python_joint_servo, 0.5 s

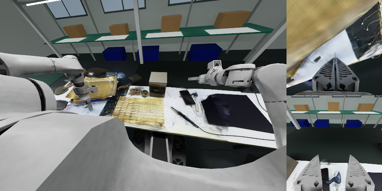R joints -64 -39 2 -126 89 -67 -56, 459 -275 132, 76 1 -65, 2 -100 0, 119. L joints -59 82 156 -98 -37 71 -48, 148 577 21, -24 13 -96, -48 -88 0, 2. Base. Head 11 49. Camera -122 37 569, 64 17 -75, 16 -98 -9
right.servo_j([-1.113, -0.678, 0.042, -2.197, 1.550, -1.171, -0.981])
right.gripper.move(0.119)
left.servo_j([-1.024, 1.435, 2.716, -1.716, -0.650, 1.241, -0.838])
left.gripper.move(0.002)
base.move(0.000, 0.000, 0.000)
head.move(0.189, 0.861)

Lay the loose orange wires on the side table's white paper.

right.gripper.move(0.120)
left.servo_j([-1.030, 1.434, 2.717, -1.715, -0.655, 1.240, -0.838])
left.gripper.move(0.000)
head.move(0.189, 0.860)
